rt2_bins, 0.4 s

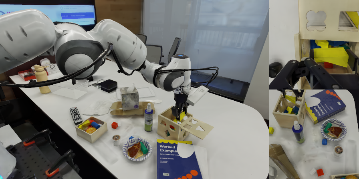R 746 -325 157, 18 -7 -98, -97 13 -19, 60. Camera 39 -579 669, 69 57 -44, 63 -77 -1

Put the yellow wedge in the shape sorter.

0 127 127 119 128 128 128 197
